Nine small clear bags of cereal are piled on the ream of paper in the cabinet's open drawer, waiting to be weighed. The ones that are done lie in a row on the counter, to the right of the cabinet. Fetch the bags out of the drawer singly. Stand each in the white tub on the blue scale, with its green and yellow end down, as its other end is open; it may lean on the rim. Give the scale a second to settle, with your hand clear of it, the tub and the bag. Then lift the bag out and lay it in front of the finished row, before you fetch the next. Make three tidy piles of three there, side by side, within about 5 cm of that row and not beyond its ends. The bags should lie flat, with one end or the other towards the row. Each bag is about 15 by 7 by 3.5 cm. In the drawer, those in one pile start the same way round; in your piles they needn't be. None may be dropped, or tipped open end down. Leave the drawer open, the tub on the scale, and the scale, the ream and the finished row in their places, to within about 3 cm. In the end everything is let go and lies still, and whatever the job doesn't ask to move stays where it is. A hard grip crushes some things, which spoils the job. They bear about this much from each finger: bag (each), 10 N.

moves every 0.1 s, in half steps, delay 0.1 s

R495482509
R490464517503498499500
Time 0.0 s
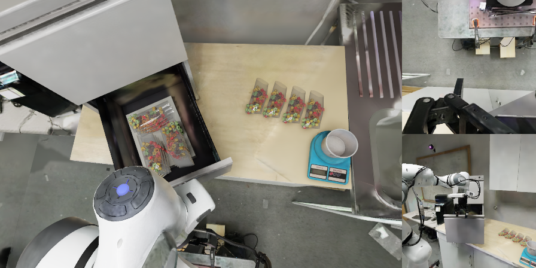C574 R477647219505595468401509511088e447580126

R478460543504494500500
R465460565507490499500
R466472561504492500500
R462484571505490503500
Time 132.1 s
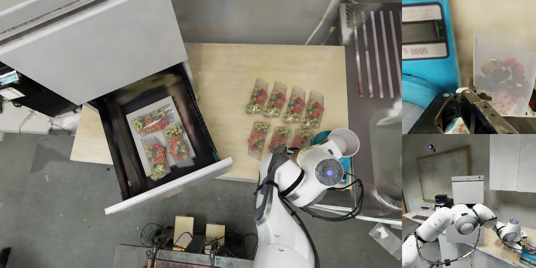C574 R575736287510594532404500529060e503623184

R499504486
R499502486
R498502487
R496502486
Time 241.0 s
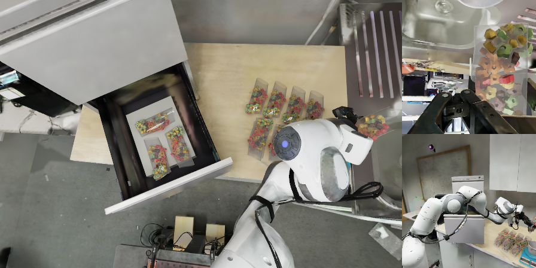C574 R604670291579556523475495597062e484607188

R575540514504494484500
R562552517503494486500
R549562519501494487500
R535548520500494488500
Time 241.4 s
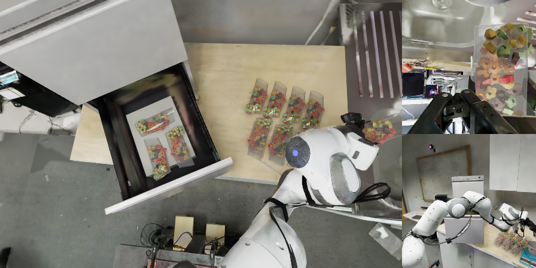C574 R613679290581553525475493596062e489614191

R523548520499494490500
R514546520499494490500
R510550519497494489500
R506556517496494491500
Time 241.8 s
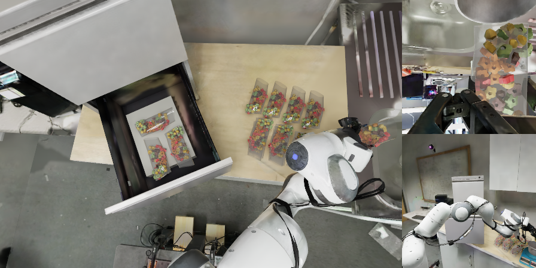C574 R615690290581552526474492596062e492621194

R505558519496494491500
R505556519496494491500
R506534517496494491500
R506528517498494492500
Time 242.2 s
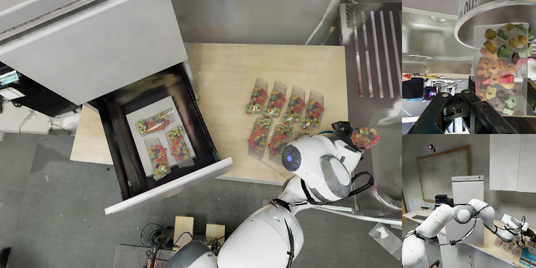C574 R615701291581552525475493596062e492626197

R506522517498494492500
R507518516496494491500
R507518516496494491500
R506516515496492491500
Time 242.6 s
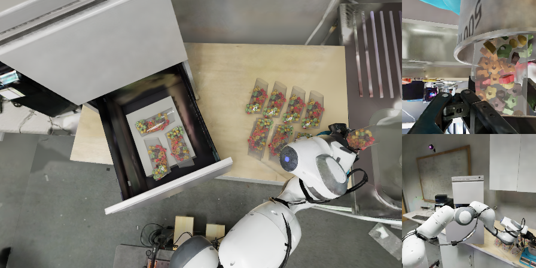C574 R615706291582552525475492597062e493630199

R505512516496492491500
R506508515496494491500
R509502512498494492500
R514498512498494492500
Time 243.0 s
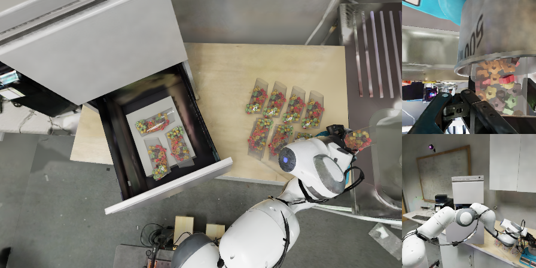C574 R615710291582552525475492597062e493632200

R517496510496492491500
R516494509495492493500
R513492510497492494500
R510492510497492494500
